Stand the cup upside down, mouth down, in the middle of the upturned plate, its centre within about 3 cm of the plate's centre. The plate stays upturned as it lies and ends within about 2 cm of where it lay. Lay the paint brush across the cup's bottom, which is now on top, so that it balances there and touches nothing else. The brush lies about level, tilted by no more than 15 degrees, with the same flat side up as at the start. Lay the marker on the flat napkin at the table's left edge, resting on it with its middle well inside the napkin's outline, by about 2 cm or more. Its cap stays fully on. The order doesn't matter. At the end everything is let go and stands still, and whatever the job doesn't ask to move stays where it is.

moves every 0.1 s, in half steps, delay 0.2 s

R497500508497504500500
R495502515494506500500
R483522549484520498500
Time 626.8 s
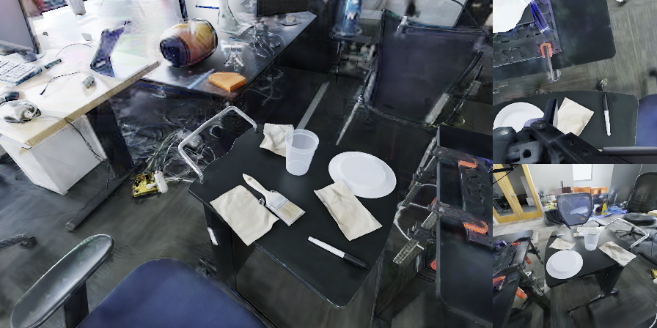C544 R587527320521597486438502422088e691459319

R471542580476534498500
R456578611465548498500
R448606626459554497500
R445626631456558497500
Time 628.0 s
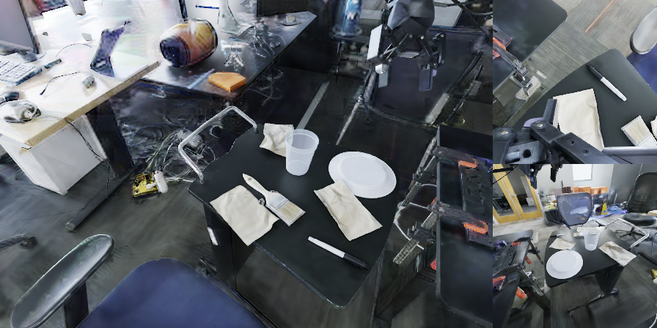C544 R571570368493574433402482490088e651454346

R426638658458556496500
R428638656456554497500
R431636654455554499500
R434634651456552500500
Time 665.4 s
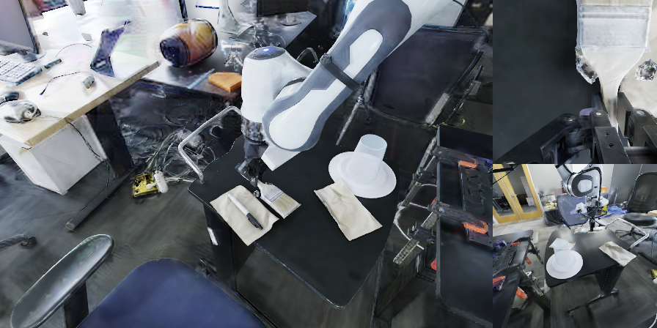C544 R506631374496600500426497433016e593489345

R701352544500496492490
R720386543499494493490
R724426539496492493490
R720456537497492494490
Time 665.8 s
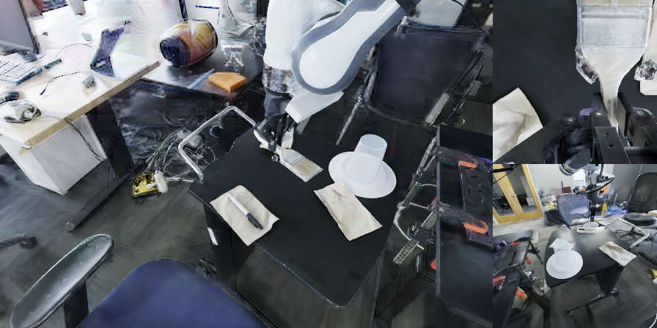C544 R523609384498600501425499434016e609471346

R708474540497492497490
R700482542500492500490
R680486536499492501490
R662486529499492501490
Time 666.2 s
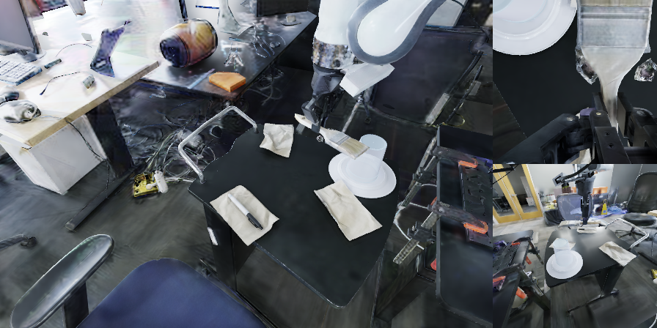C544 R551605393501600500425501434016e624461348

R623498513498492504490
R590510502498492504490
R557522493500492503490
R536530488499492501490
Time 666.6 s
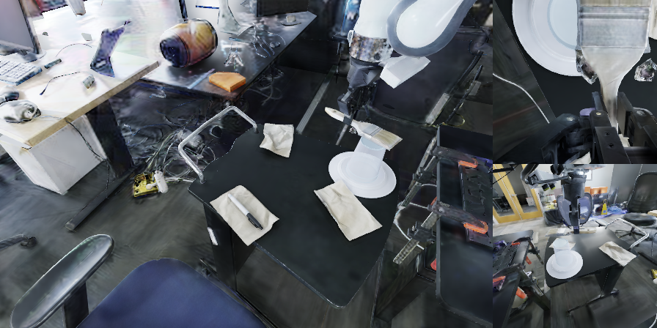C544 R570606399501600500425501434016e633457350

R522524488499494501490
R516520491
R512514492
R510508490
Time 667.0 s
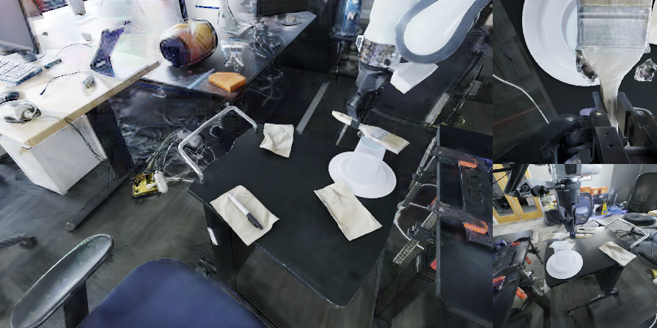C544 R573609399500600500425500434016e633457350

R510504490
R510502490
R510502490
R509500492
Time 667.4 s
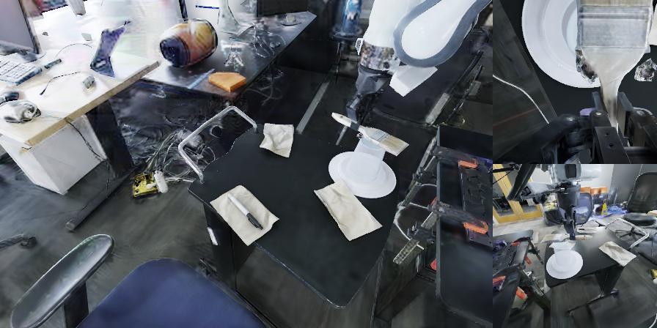C544 R573610399501600500426501433016e632458351

R507500493
R504498496
R502496496
R500494497
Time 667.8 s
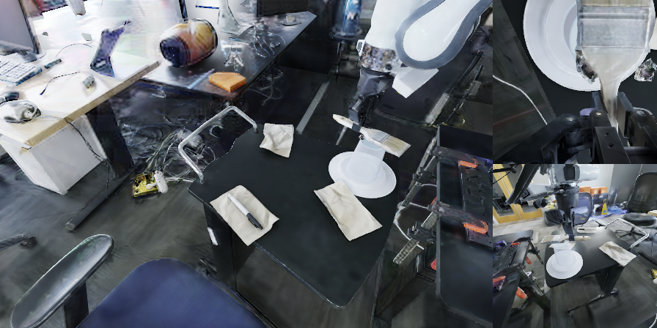C544 R574611398501600500427500432016e632458351

R500494497
R500494497
R500496497
hold
hold
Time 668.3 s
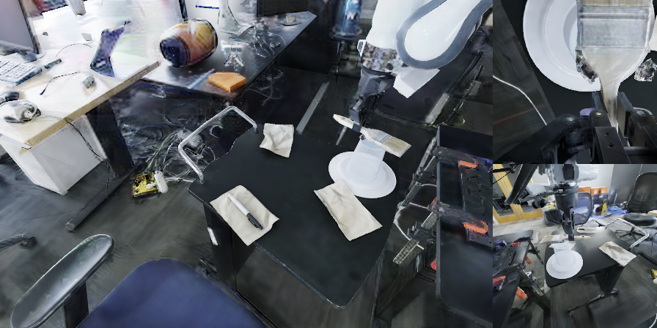C544 R574610398500600500427500432016e633458350

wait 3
R500508500
R500514500
R501520501
R500524503
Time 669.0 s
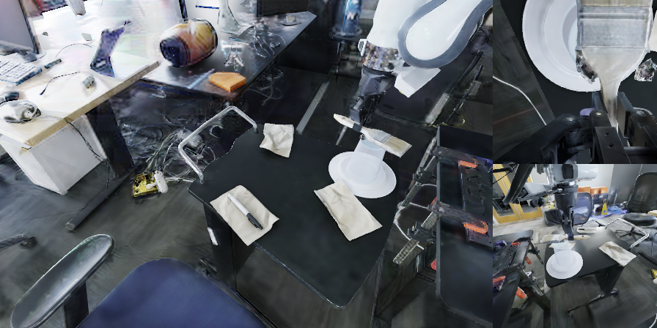C544 R574610397500600499427499432016e633458350

R498522507
R498520510
R500518511
R500516511
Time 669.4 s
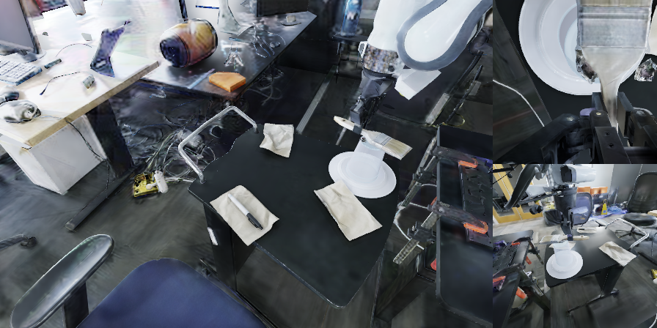C544 R574611396500600499427499432016e632458350

R498514513501500499529
R498512510501500499529
R497510508501500499529
R494506505501500499520
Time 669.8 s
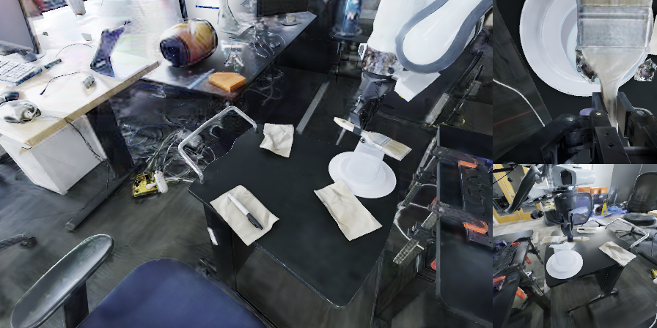C544 R575612397500600499427499432025e631458351

R493496504500500500511
R494486503
R497452500500500500540
R501420499500500500540
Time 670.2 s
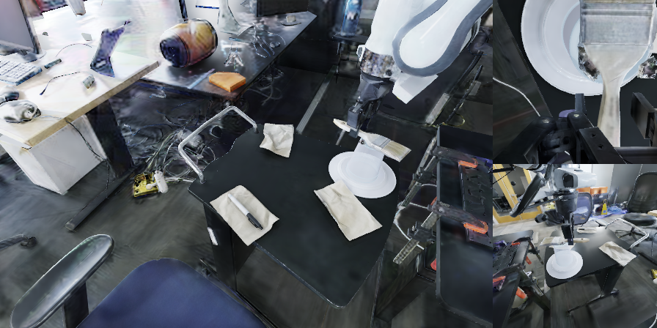C544 R574613398500600500427500432045e631458351

R506388495499502499540
R509364489497504500535
R510368482496504501526
R515384481494504500517
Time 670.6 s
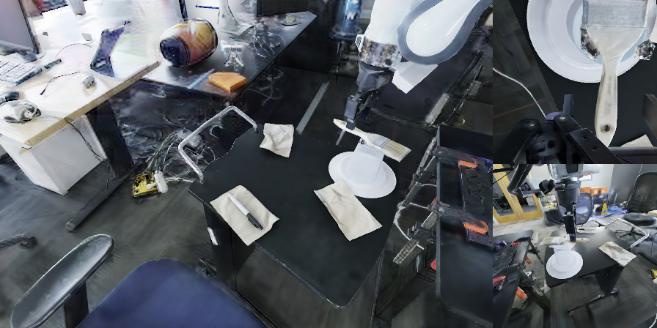C544 R573604400500600502428501431072e638456350

R519418479496504498508
R520448484497504497500
R520472486499504496500
R523486489500504494500
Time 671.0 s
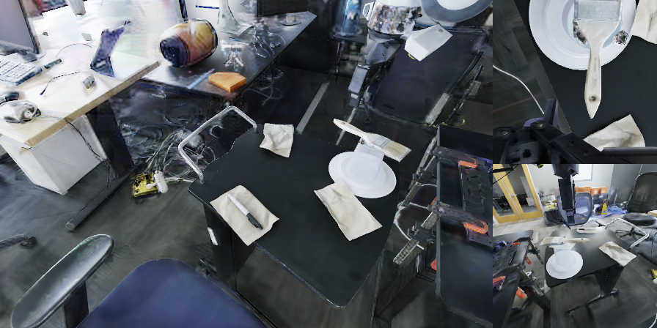C544 R572590399497600500428498430088e650453348

R523492489499504493500
R523492489499504493500
R520492489497504494500
R516490491
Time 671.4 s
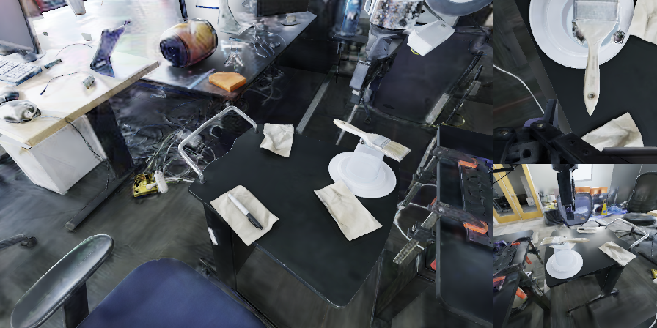C544 R572589399499600500428499431088e652453347

R510490493
R506492492
R503498492
R502502493
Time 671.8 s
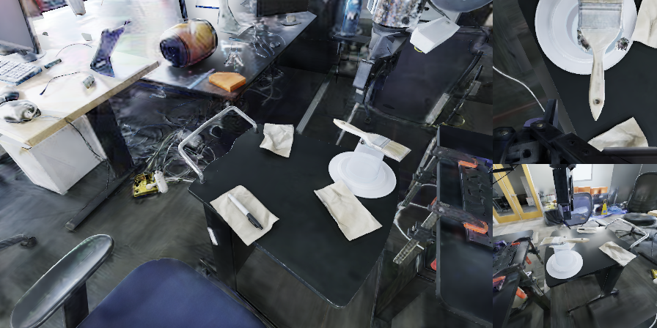C544 R574588398500600500427500432088e654452347

R500504497
hold
hold
R497502503
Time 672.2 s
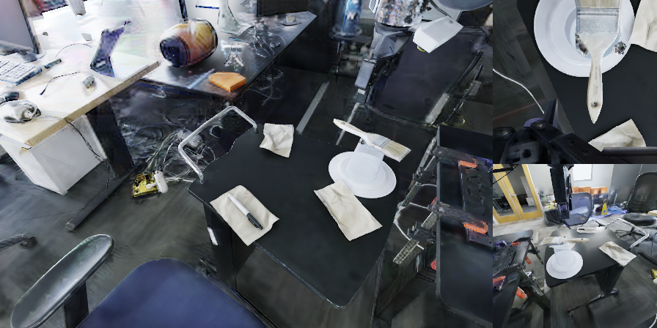C544 R575588397500600499427500432088e655452347

R497502503
R497502503
R497502503
R497502503
R497502503
R497502503
R497502503
R497502503
R497502503
R497502503
R497502503
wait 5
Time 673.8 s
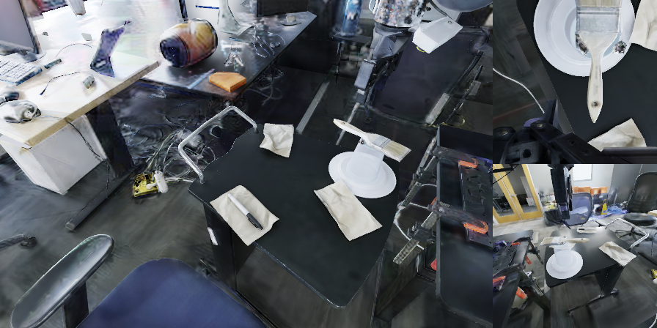C544 R575588398500600499427500432088e655452347

hold
hold
hold
hold
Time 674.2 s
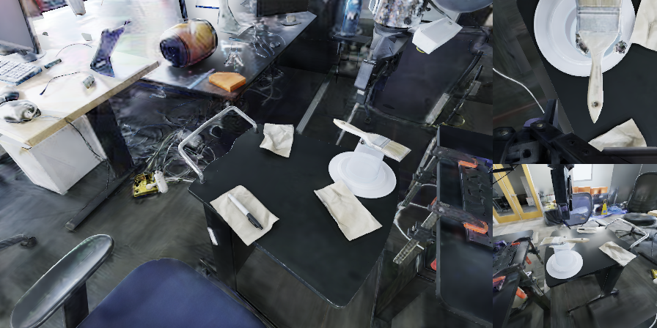C544 R575588398500600499427500432088e655452347

hold
hold
hold
hold
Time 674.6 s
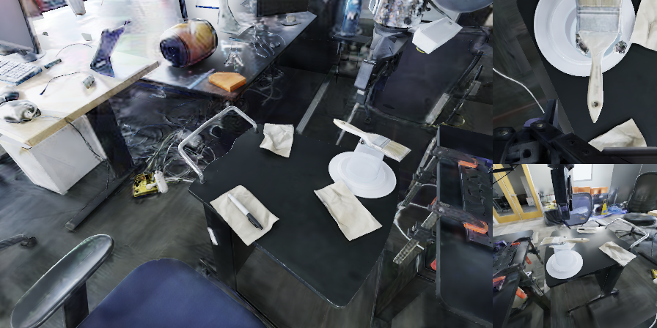C544 R574588398500600499427500432088e655452347

done
